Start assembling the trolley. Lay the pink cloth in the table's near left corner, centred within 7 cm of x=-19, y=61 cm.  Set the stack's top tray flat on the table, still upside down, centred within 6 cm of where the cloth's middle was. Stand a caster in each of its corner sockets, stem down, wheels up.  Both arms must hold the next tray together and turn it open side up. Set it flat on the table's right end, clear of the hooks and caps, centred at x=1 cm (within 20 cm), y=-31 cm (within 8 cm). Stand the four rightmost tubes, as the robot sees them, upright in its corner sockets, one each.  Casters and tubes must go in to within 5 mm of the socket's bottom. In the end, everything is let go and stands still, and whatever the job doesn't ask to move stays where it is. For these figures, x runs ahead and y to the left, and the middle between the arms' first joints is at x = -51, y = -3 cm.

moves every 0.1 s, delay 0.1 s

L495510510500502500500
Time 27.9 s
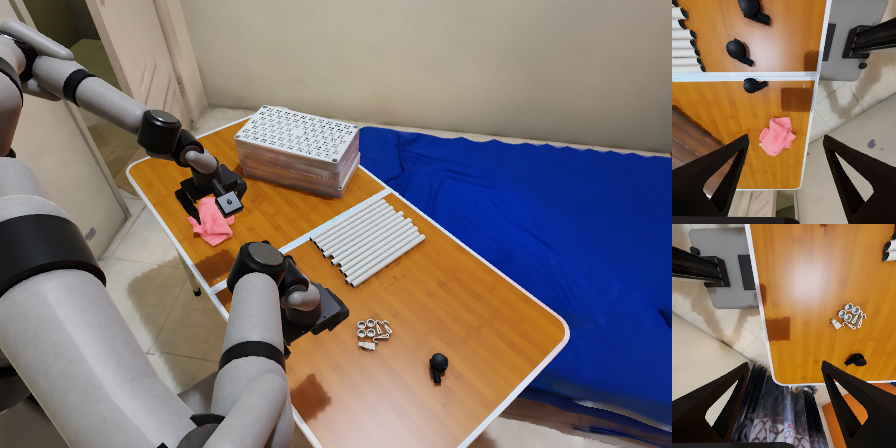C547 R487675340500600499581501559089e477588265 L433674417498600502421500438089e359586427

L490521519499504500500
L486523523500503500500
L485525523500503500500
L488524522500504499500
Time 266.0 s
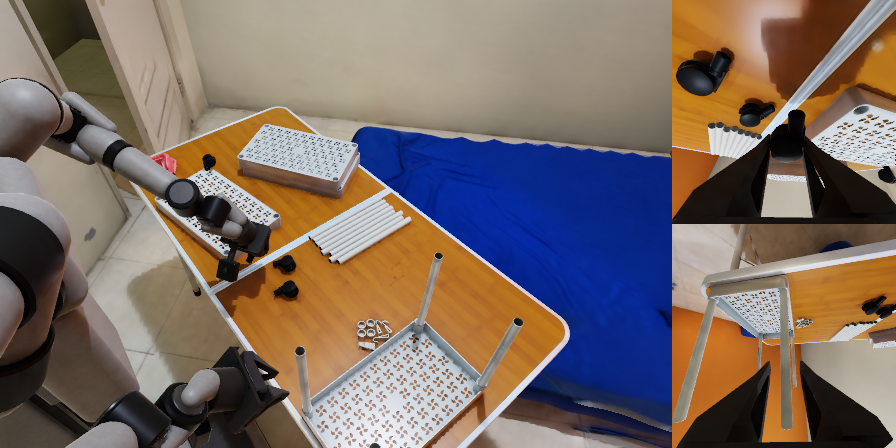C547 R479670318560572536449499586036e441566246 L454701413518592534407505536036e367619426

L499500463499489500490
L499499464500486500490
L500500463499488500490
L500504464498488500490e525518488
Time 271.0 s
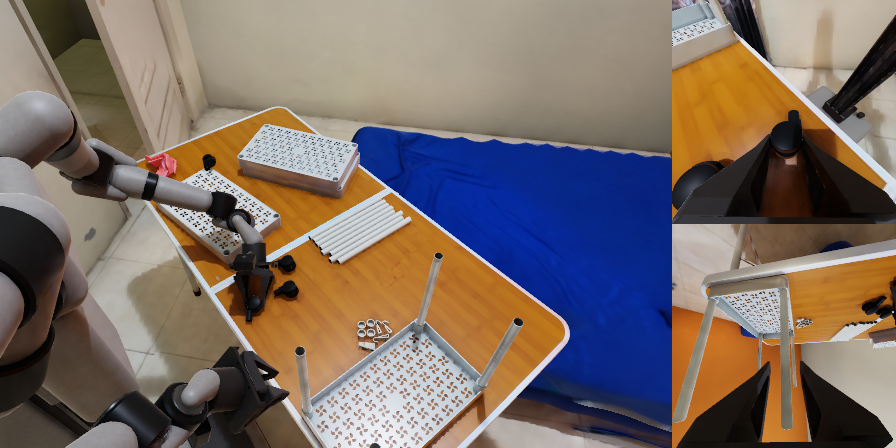C547 R479670318560572536449499586036e441566246 L453715383504560420400506499036e374640418

L500499500500500500465
L500499501500500500465
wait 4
L497478504504500500490
L493456508507500500490
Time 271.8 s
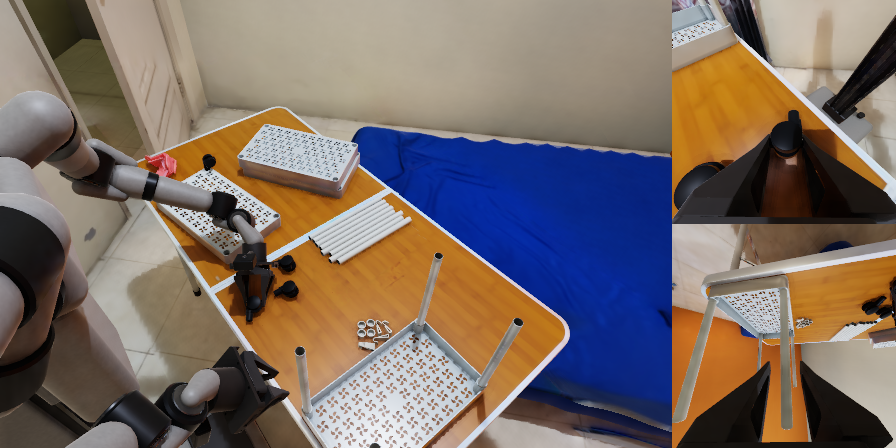C547 R479670318560572536449499586036e441566246 L453714382504560420400505499036e373639419

L487459519509500499490
L481476530510499500490
L475488531509498502490
L482495516505499502490
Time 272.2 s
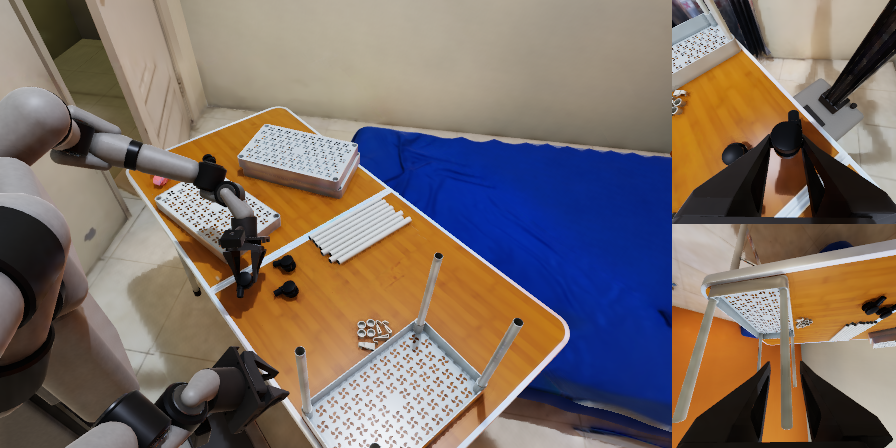C547 R479670318560572536449499586036e441566246 L448699390504569428400506501036e366625426

L484496515504499501490
L481494520505499500490
L475493529508499500490
L483496520505499500490
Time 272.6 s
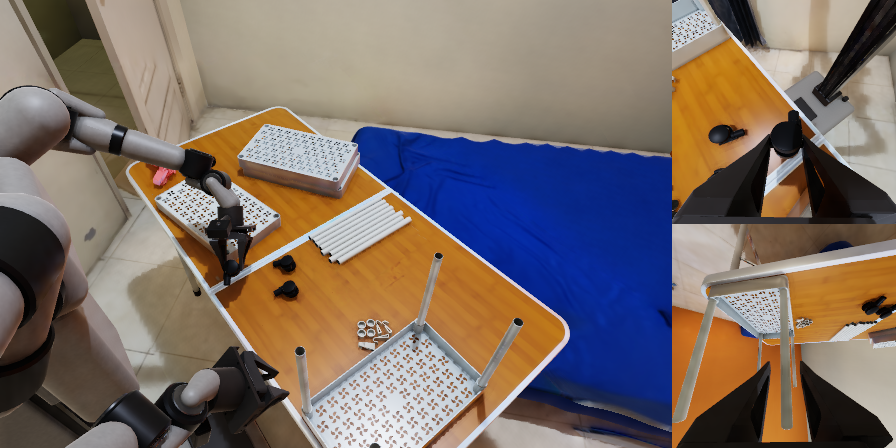C547 R479670318560572536449499586036e441566246 L439697399503575434400504500036e360616428

L483496518505500500490
L480496522506500500490
L474495529508499500490
L483497520505499500490
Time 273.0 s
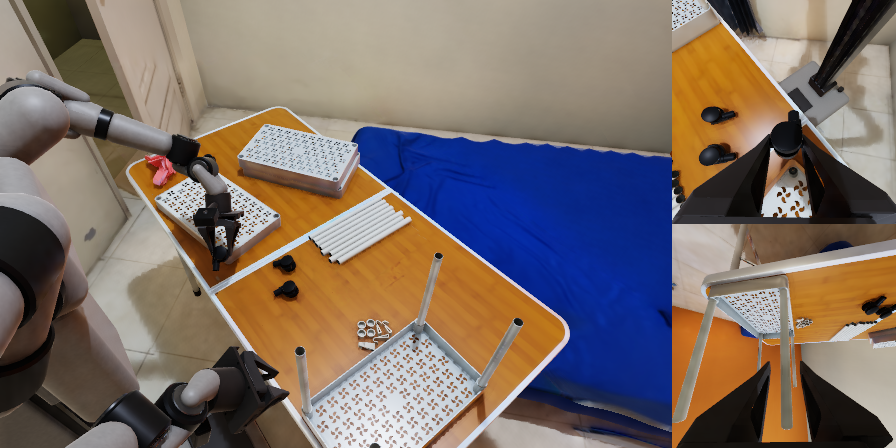C547 R479670318560572536449499586036e441566246 L433695406504579438400504500036e356609428

L483497519505500500490
L479498522506500500490
L473498531508499500490
L482498520505499500490
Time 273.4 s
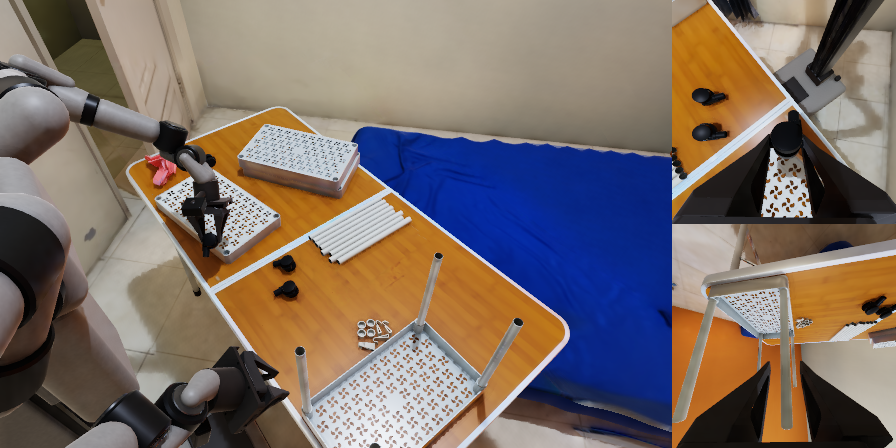C547 R479670318560572536449499586036e441566246 L426693414504583445400505500036e352601428

L482499518505500500490
L478500523507500500490
L472499530508499501490
L481500521505499501490
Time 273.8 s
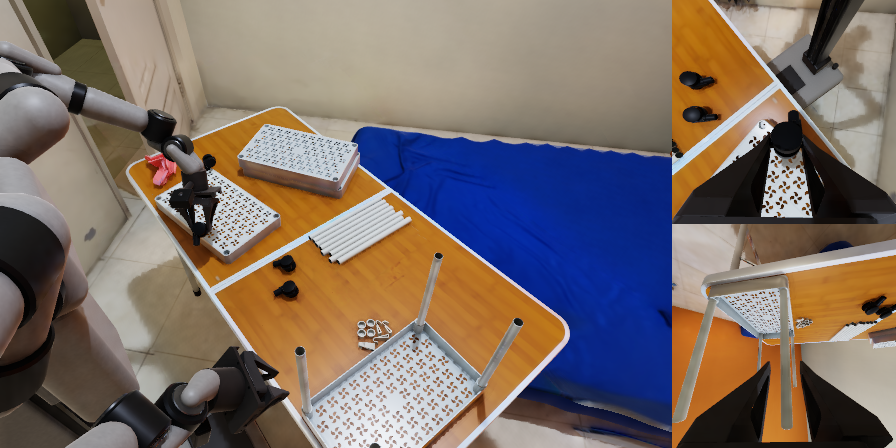C547 R479670318560572536449499586036e441566246 L418692423504587452400505501036e350595427

L482500520505499500490
L479501523506500499490
L472501530508499500490
L480502521505499501490
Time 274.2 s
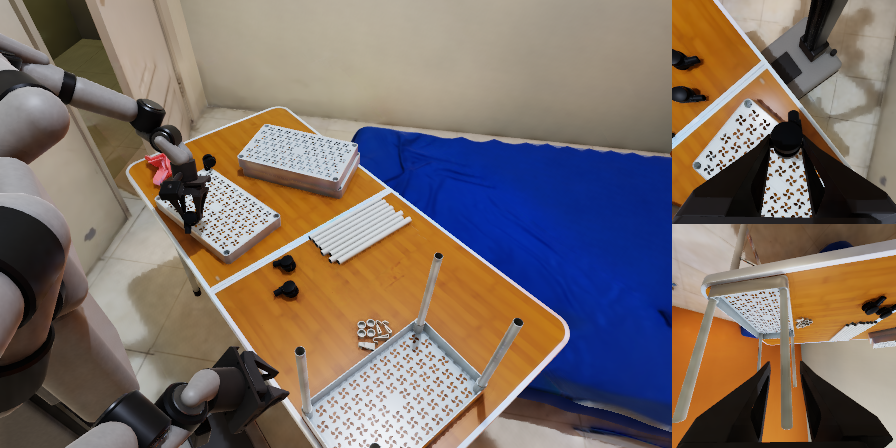C547 R479670318560572536449499586036e441566246 L411692432504591459400505501036e348590426

L482502518504500501490
L479503522506500500490
L473503530508499500490
L480501521505499501490
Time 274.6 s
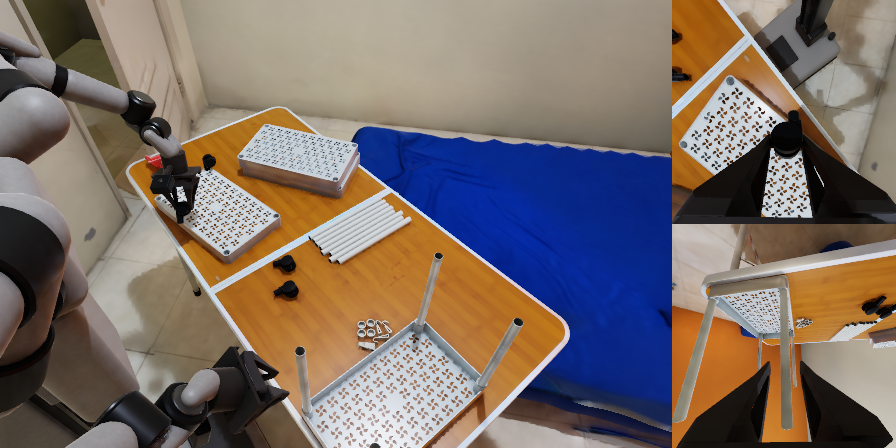C547 R479670318560572536449499586036e441566246 L402692443504595468400505501036e347587425

L482502518505500500490
L479504522506500500490
L473504528507499500490
L479504520505499501490
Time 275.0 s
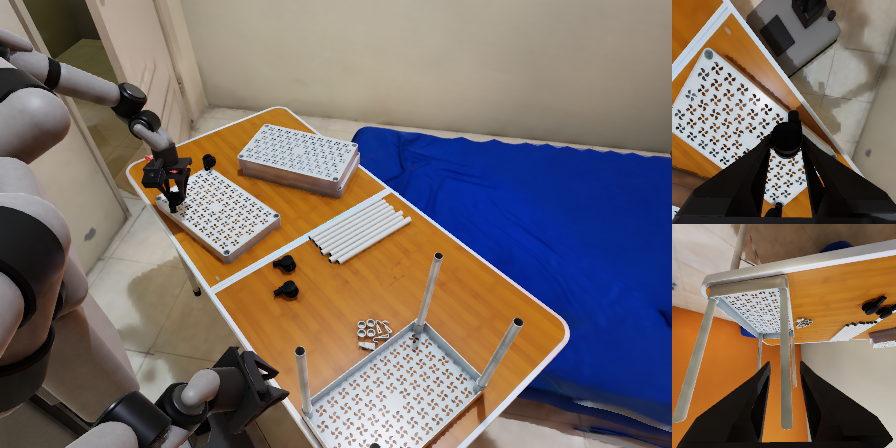C547 R479670318560572536449499586036e441566246 L396692450504597475400504501036e346585425

L482504518504500500490
L480505523506500499490
L474506527507499500490
L481504518505499501490
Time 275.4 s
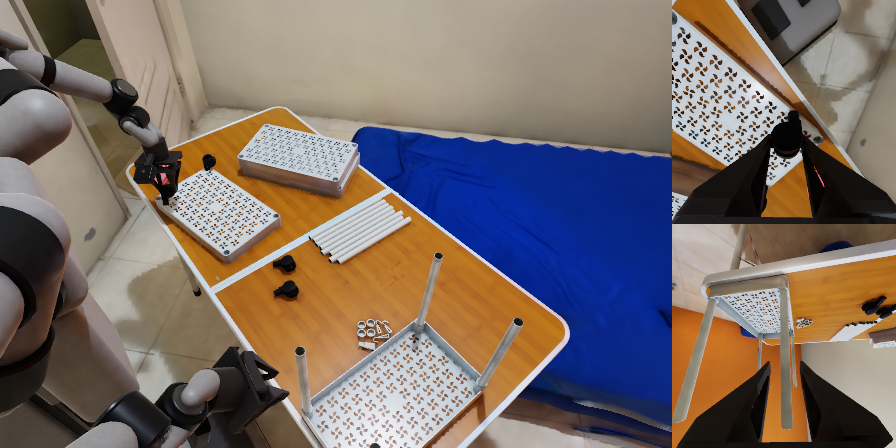C547 R479670318560572536449499586036e441566246 L388694459504598483400504501036e346585425

L486504515504500500490
L488504515504500499490
L486504514503500500490
L489504510502500500490
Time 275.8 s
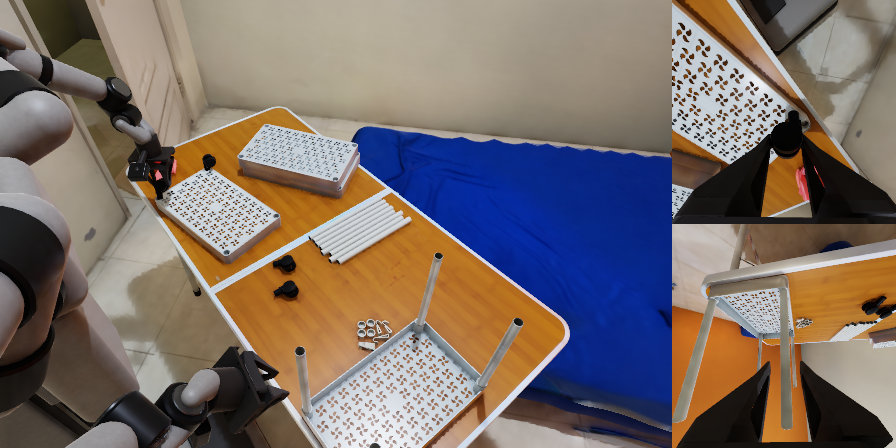C547 R479670318560572536449499586036e441566246 L382695466504599489400504500036e346585425

L492503509
L494503506502500500490
L495503505
L495502505
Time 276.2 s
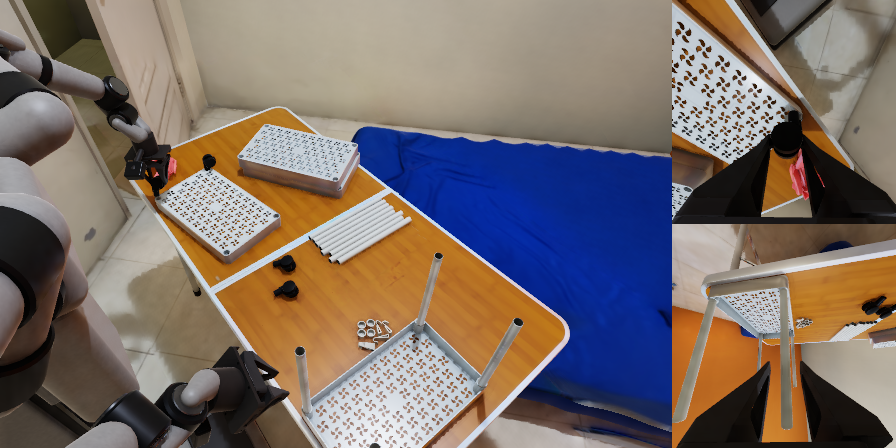C547 R479670318560572536449499586036e441566246 L379696469503600491400503501036e346586425

L495502504501500499490
L495502505
L495503504501500500490
L495502504
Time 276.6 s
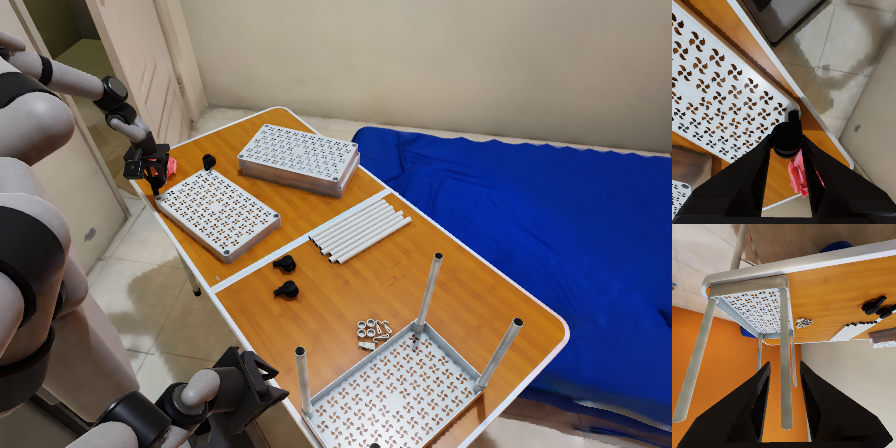C547 R479670318560572536449499586036e441566246 L377696471503600493400503500036e346586425

hold
hold
hold
hold
hold
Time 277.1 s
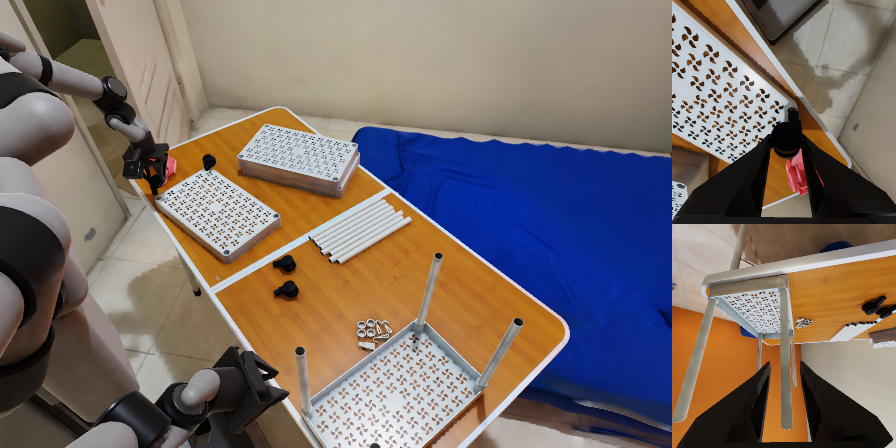C547 R479670318560572536449499586036e441566246 L377697471503600493400503500036e346586425

hold
hold
hold
L501506501
L502513501500500502490
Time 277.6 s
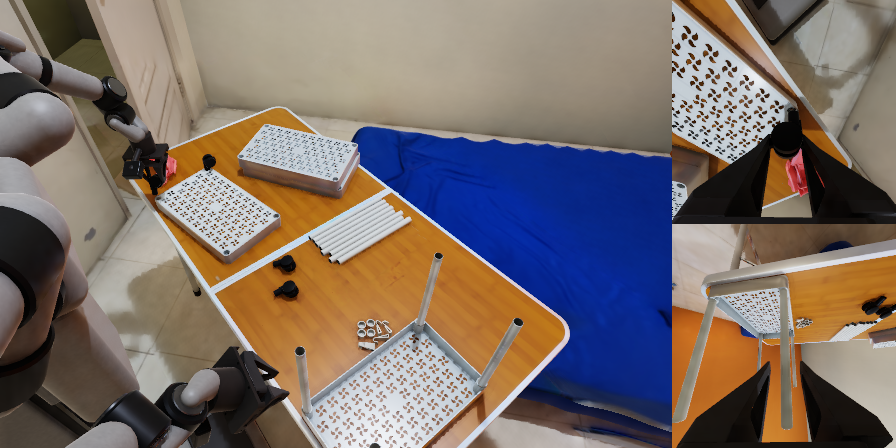C547 R479670318560572536449499586036e441566246 L377697472503600493400503500036e346587425

L502513499
L501510498
L498505500
L496504500
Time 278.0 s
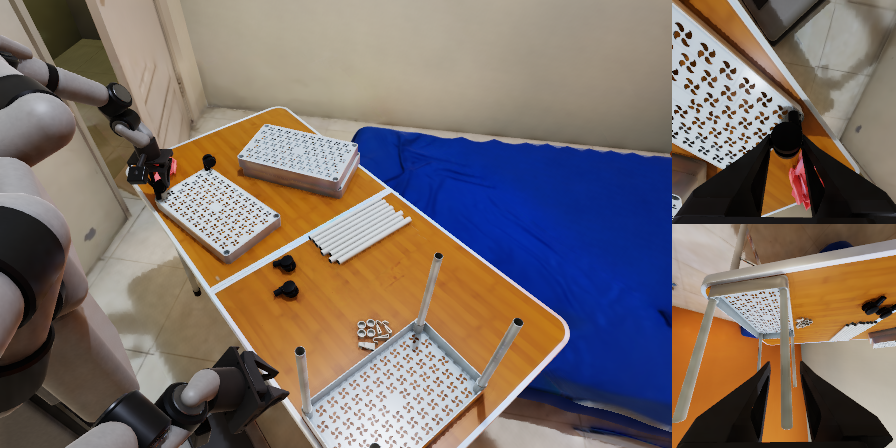C547 R479670318560572536449499586036e441566246 L378701471503600493400503501036e347590426

L498505497
L498505497
L498505499
L499505501
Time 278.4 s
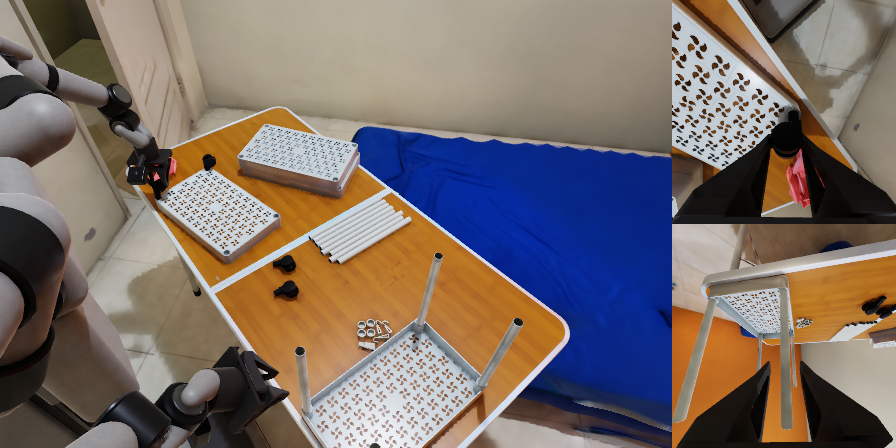C547 R479670318560572536449499586036e441566246 L378702472502600494400502501036e347590426

L499505498505500500490
L500501497511500500490
L498500493515500501490
L497499492516500501490
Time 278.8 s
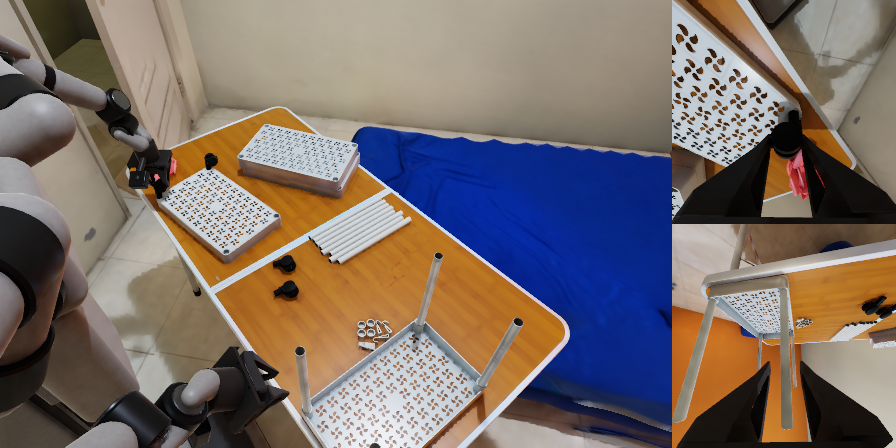C547 R479670318560572536449499586036e441566246 L378702473502600505400502500036e346587425

L497499492516500501490
L498499493516500501490
L499500494517500500490
L498501493518500500490
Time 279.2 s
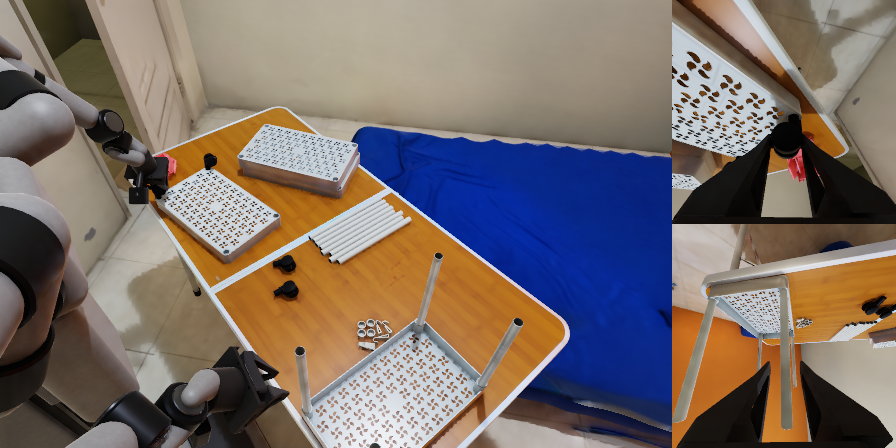C547 R479670318560572536449499586036e441566246 L377703471501596529400501500036e344582422

L498500495511500500490
L498501495
L498500498
L498499500
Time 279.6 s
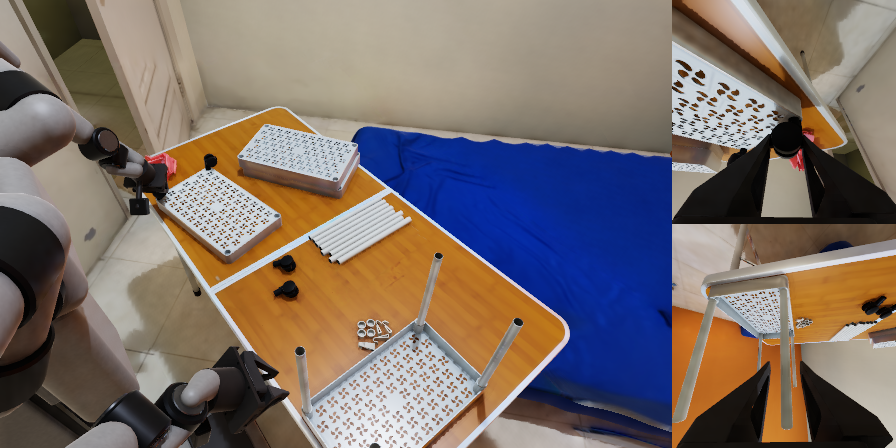C547 R479670318560572536449499586036e441566246 L378703469503591541400503501036e343581421

L497499499
L498499499
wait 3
L499503500
L499505500
L500504499
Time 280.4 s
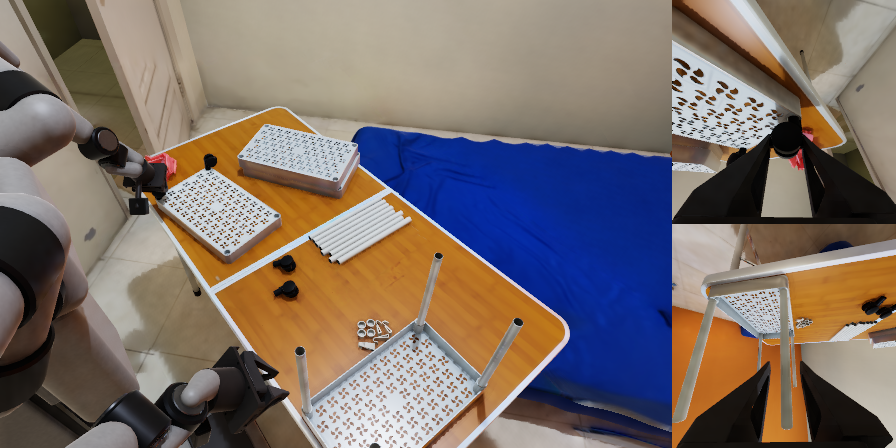C547 R479670318560572536449499586036e441566246 L378703469502591541400502501036e343581421

L500503499
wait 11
L499501499499500500519
L500500499499500500519
L499500500500500500518
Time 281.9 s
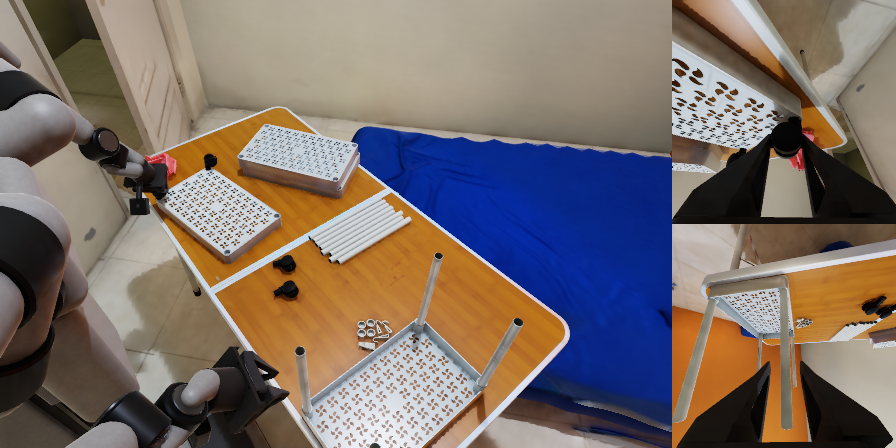C547 R479670318560572536449499586036e441566246 L377703470502591541400502501051e343581421

hold
L501487498
L501475495
L500468494
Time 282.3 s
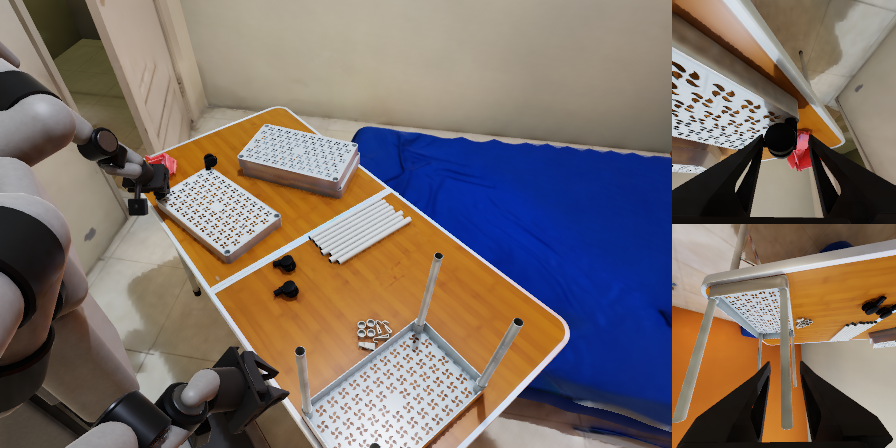C547 R479670318560572536449499586036e441566246 L377702468502591541400501501053e343580421

L502465499
L512477490499504501500
L522489480497508502500
L532495475496511501500
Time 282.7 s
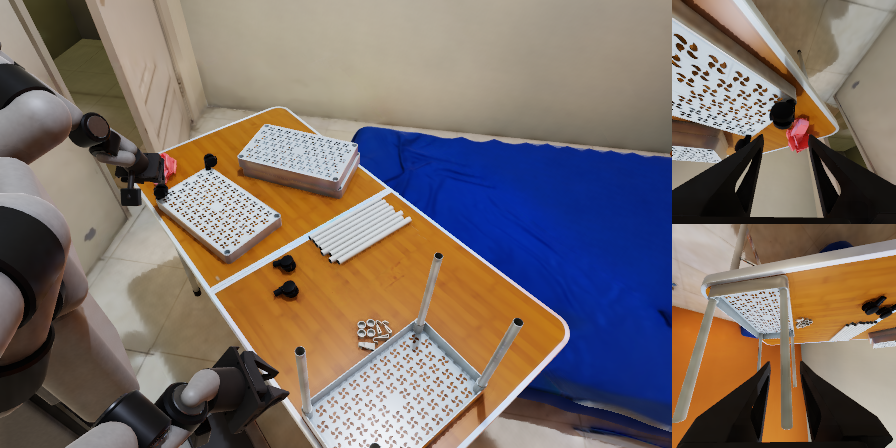C547 R479670318560572536449499586036e441566246 L379692465501592540400500504053e342572417

L523496484497507501500
L523496485498507501500
L529495482497510501500
L537493477496512500500
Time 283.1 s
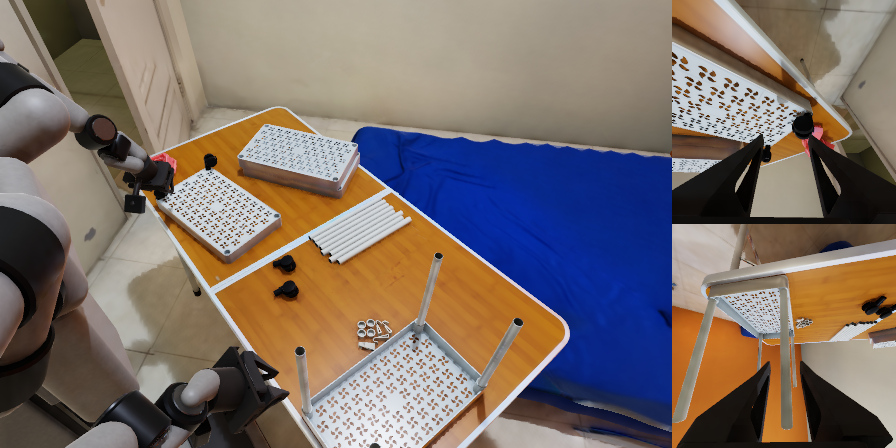C547 R479670318560572536449499586036e441566246 L387693457503594535401497515053e342572417

L526494486498508500500
L523496486499507500500
L527497482498509501500
L535496477497512501500
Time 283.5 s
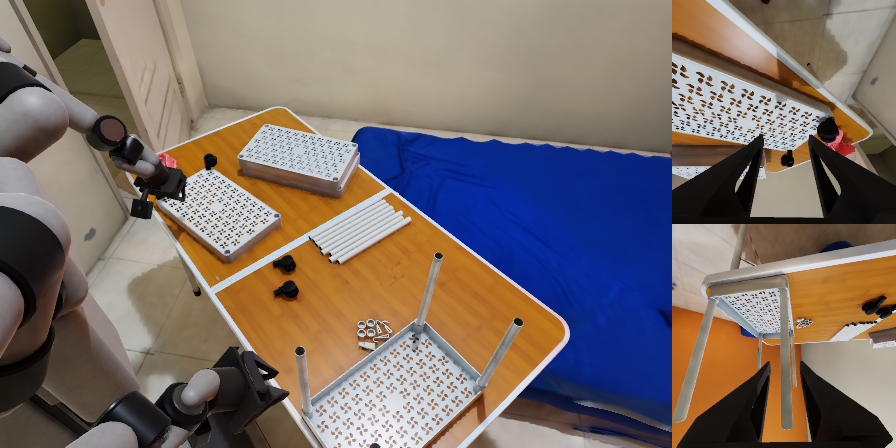C547 R479670318560572536449499586036e441566246 L398692448505595530404496528053e342575418

L528495485498509500500
L525496485498508500500
L527497482497509501500
L534497477497511501500
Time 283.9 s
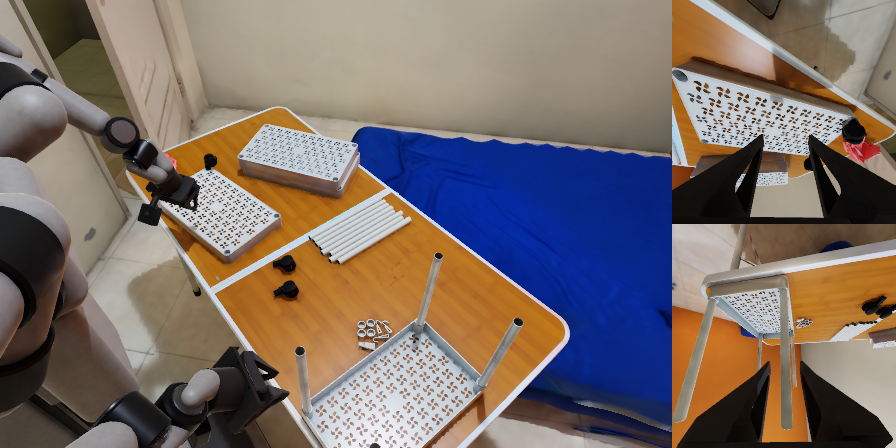C547 R479670318560572536449499586036e441566246 L406692442506596526408496538053e343578420

L526497484498508500500
L525498484498508500500
L527498483498510501500
L535499478497512500500
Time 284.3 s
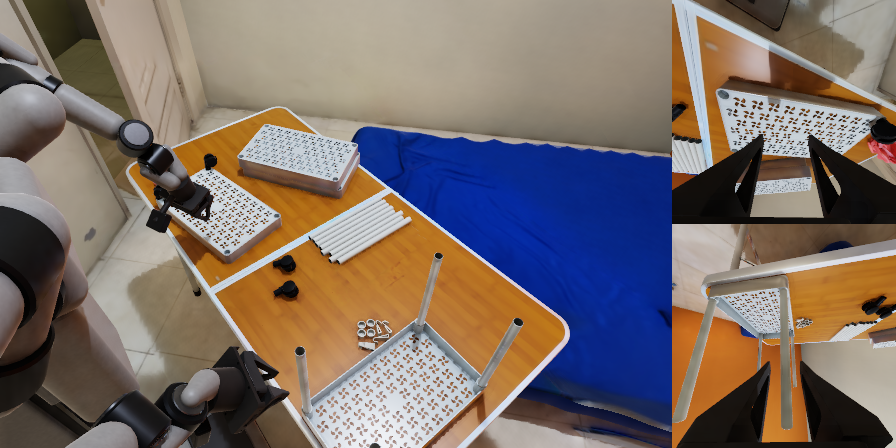C547 R479670318560572536449499586036e441566246 L416693434507598521413496549053e346584423

L525498485498508500500
L523499486498507501500e514510505
L525500484498509501500e518513506
L535499478497512500500
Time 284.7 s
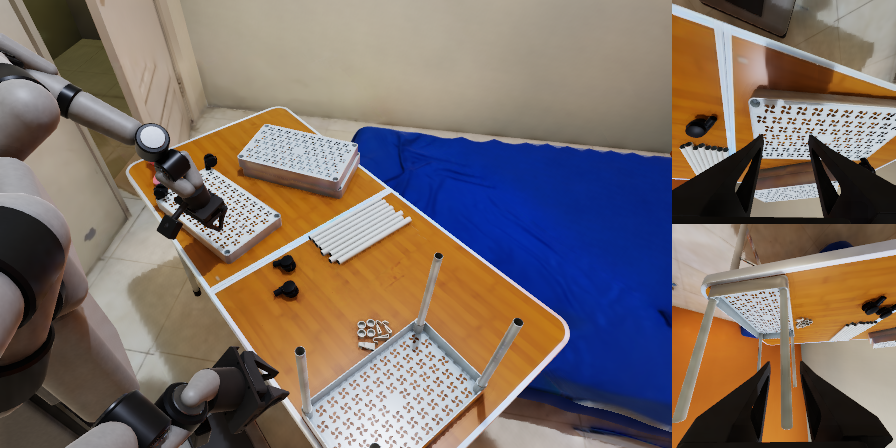C547 R479670318560572536449499586036e441566246 L425694427507598516419496559053e350591426

L529496485498508499500
L522501485498507501500
L524503484498509502500
L534502477496511501500
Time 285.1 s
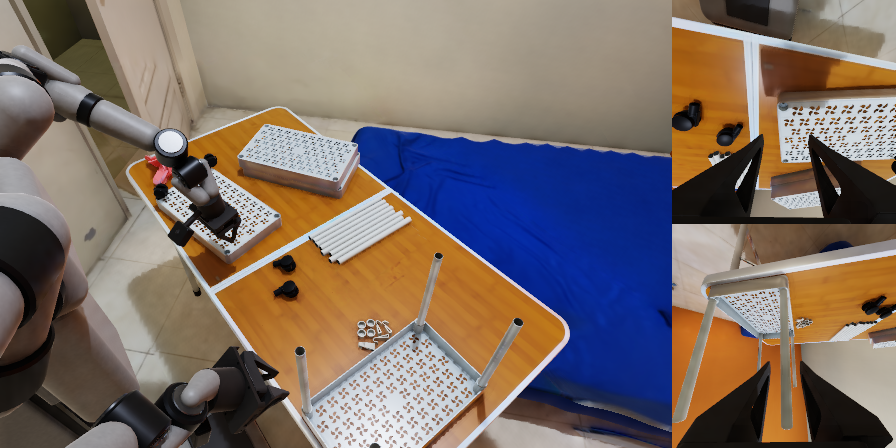C547 R479670318560572536449499586036e441566246 L435695420507599512428497569053e357599428

L525500482497508500500
L524501485498507500500
L526503484498509501500
L533503478496510501500
